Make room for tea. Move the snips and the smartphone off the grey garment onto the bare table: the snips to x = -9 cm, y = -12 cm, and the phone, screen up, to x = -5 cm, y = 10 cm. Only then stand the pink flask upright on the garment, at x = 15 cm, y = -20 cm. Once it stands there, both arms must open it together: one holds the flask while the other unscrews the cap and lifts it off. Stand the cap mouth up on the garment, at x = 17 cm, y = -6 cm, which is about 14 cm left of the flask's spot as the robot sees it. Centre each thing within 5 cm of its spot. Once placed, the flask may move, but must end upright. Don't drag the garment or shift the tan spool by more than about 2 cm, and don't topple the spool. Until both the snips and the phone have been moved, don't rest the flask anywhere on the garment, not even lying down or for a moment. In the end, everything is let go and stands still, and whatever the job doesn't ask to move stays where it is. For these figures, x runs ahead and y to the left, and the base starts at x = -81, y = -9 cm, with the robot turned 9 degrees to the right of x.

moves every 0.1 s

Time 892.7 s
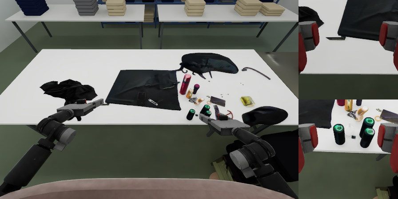C553 R600692364500569573600499501105e605627229 L400685389503564576600498498105e392625250 E500552

B505500499
L498502498 B510500497
L498502498 B515500495
R498499500 L498502499 B518500495
R498499500 L498502499 B519500493
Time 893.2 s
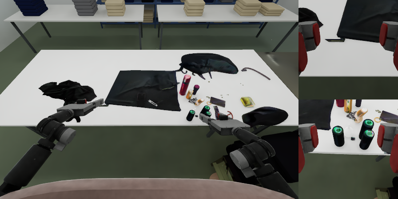C552 R605686367499569573600499502106e611621232 L405680390502564577600498499106e398619251 E500552

L498502499 B519501493
B519501492
B519501492
B519501492
B519501492
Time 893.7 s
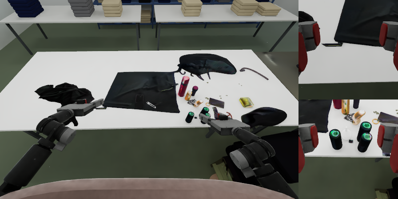C552 R603689362500569573600499501106e607624227 L402683387503564576600498498106e394622248 E500552

B519501493
B519501493
B519500493
B519500492
B519500492
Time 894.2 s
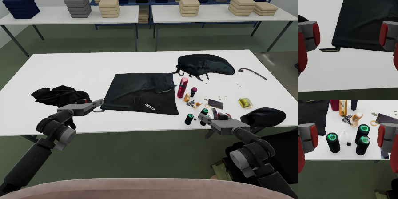C552 R600686362500569573600499501106e604621227 L400680388503564576600498498106e391619249 E500552

B519500492
B519500492
B519500493
B519500493
B519500493
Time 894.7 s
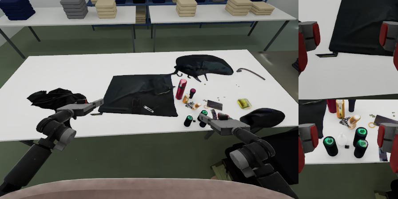C552 R602688363500569573600499501106e606623227 L402682388503564576600498498106e393621249 E500552

B518500493
B519499492
B519499492
B519499492
B519499492
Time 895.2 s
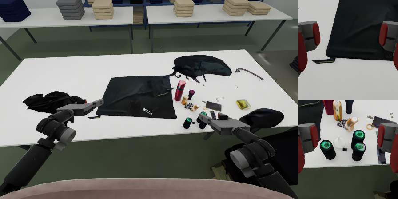C552 R604689361500569573600499501106e607624225 L404682386503564576600498498106e395622247 E500552

B519500493
B519500493
B519500492
B519499492
B519499492
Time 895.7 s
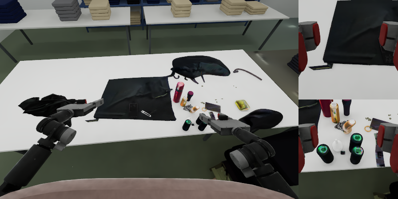C552 R602688361500569573600499501106e606622225 L402681386503564576600498498106e394621247 E500552

B519499492
B519499493
B519499493
B519499493
B519499492
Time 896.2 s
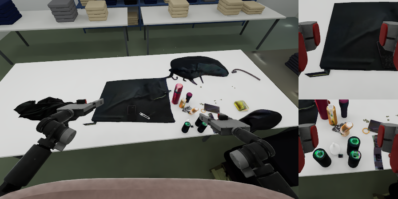C553 R603691353501569573600499500106e606626218 L403684381504564576600498497106e393624242 E500552

B519500492
B519500492
B519500492
B519499493
B519499493
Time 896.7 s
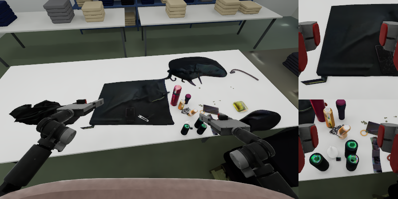C552 R600692364500569573600499502106e605627229 L400685388503564576600498498106e392625249 E500552

B519499493
B519499492
B519500492
B519500492
B519500492
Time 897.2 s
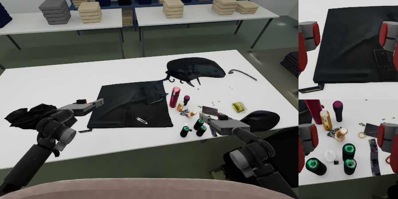C553 R601687359501569573600499500106e604622224 L401681386504564576600498497106e391620247 E500552

B519499493
B519499493
B519499493
B519499492
B519499492
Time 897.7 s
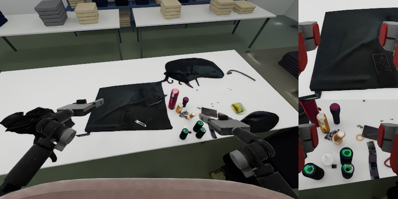C552 R602688359500569573600499501106e606623223 L402681384503564576600498498106e393621245 E500552

B519499492
B519500492
B519500493
B519500493
B519499492
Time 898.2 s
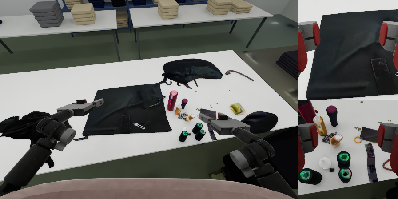C552 R600687361500569573600499501106e603622225 L400681386503564576600498498106e391620247 E500552

B519499492
B519499492
B519500492
B519500493
B519500493
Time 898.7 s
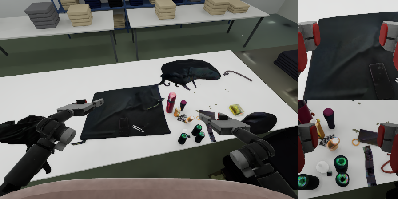C552 R605690363500569573600499501106e609624227 L405683388503564576600498498106e397622249 E500552

B519499493
B519499492
B519499492
B519499492
B519500492
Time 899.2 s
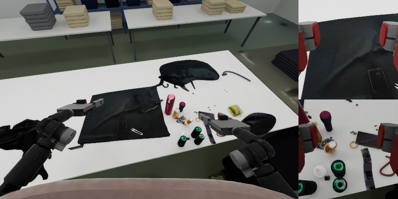C553 R602688361500569573600499501106e607623226 L402681385503564576600498498106e394621246 E500552

B519500493
B519500493
B519499493
B519499492
B519499492
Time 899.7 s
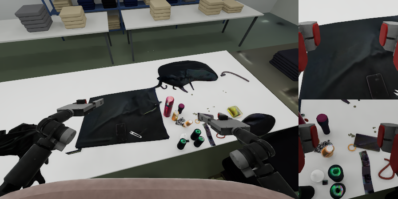C552 R602688362500569573600499500106e605623227 L402682388503564576600498497106e392621249 E500552

B519500492
B519500492
B519500493
B519499493
B519499492
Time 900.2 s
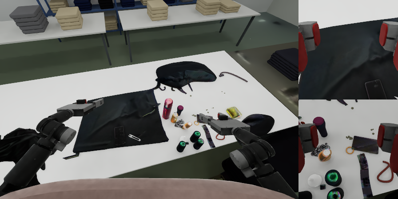C552 R605687363500569573600499500106e608621227 L405680389503564576600498497106e396619250 E500552

B519499493
B519500492
B519500492
B519500492
B519499492
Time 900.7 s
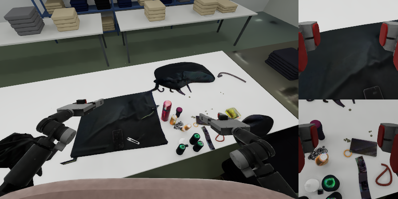C552 R607686361501569573600499500106e609621226 L407680389504564576600498497106e397619250 E500552

B519499493
B519499493
B520500493
B520500493
B520500492
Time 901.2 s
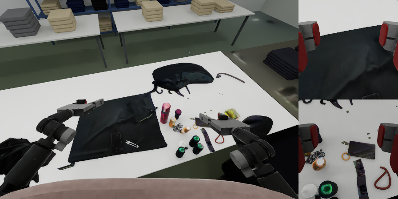C552 R602686361500569573600499501106e606621225 L401680386503564576600498498106e393619247 E500552

B519499492
B519499492
B519499492
B519500493
B519500493
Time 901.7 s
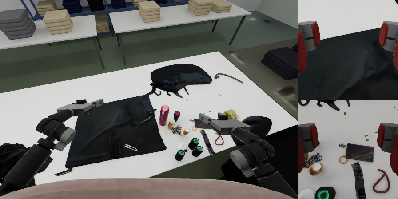C552 R604687361500569573600499500106e607622226 L404681387503564576600498497106e395620248 E500552

B519500492
B519500492
B519499492
B519499492
B519499493
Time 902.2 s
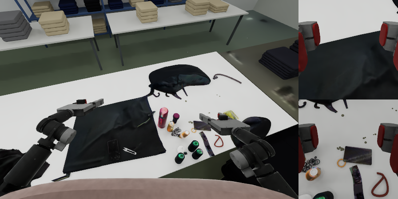C552 R600686359501569573600499500106e602621224 L399680386504564576600498497106e390619247 E500552

B519500493
B519500493
B519500493
B519500492
B519499492
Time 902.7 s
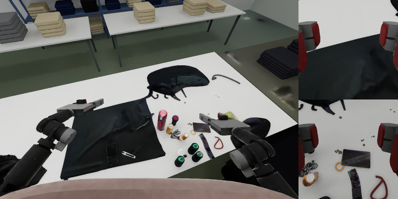C553 R601689360501569573600499500106e604624224 L401683387504564576600498497106e391622247 E500552

B514499494
B510499496
B505499498
hold
hold
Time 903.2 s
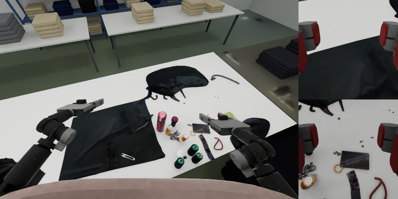C552 R604689359500569573600499501106e609624224 L404682385503564576600498498106e396622246 E500552

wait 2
R497496500501498500500 L502502495498499500492
R494492500501497501500 L503505490496499500492
R486485499502494501500e528495497 L507512481493498499505
R480479499504491502500e538492496 L511516474490497498500
R475475497505488502500 L515521466486496498500
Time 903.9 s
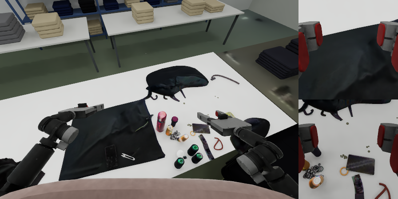C552 R598682359491565575599501511106e619621223 L407689375501575567600497502098e399622247 E500552

R472471497505487502500 L516523462485495498500
R472469498505487502500e542483503 L518523462485495498500
R472470498505487502500e546479507 L517526460484495498500
R473470497505486501500 L517524462485495498500
R472470497505487502500 L517524462484496498500
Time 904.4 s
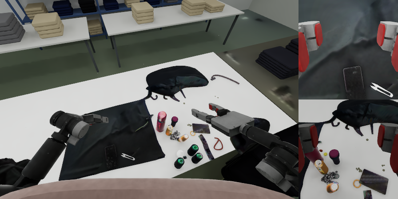C552 R582665358469557576593504535106e639612225 L415703353498591541599496513098e408620252 E500552

R471469498506487503500 L518524461484496498500
R471469498506486503500e536471517 L517524461484495498500
R473471498505487502500e536467522 L516525461484495498500
R472471498505486501500 L516525461484495498500
R472471498505487502500 L514521466487496499500
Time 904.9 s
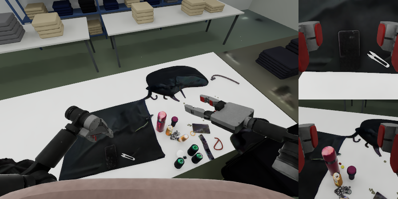C552 R566649357449547572583505556106e653600233 L423716333499599514597498522098e414617259 E500552

R473470499506487502500 L512518471489496499500
R472469498506487502500 L509513479491497499500e495494512
R473470499506487502500 L505507488495499499500e492496510
R474472499505488502500 L500503496
R478477499504490501500
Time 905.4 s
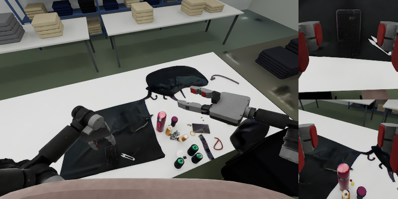C552 R550632356429537560565501576106e660586246 L427722323500600500596500526099e414614264 E500552

R486483500503493501500
R492489501502496501500
R496496500
R499498500
hold
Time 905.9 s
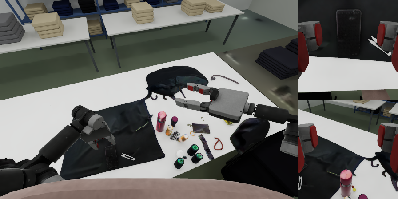C552 R546628357426535557561500579106e661582251 L427722323500600500596500526099e414615264 E500552

hold
R500507501e500507500 L500507500e501506500
R500514501e500514500 L500514500e501513500
R500518500e500518500 L500518499e500518500
R500518500e500518500 L500518500e500518501
R500518500e500518500 L500518500e500518501
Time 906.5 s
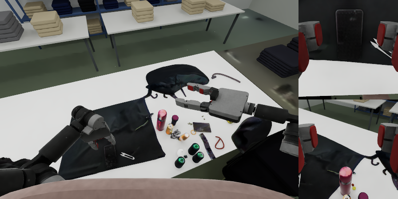C552 R545627358425535557560500580106e660580254 L426721323500600500596500528099e413612264 E500552

R500517500e500518500 L500517500e500518501
R500518500e500518500 L500517500e500518501
R500518500e500518500 L500518500e500517501
R500517500e500518500 L500518500e500517501
R500517500e500518500 L500517500e500518501
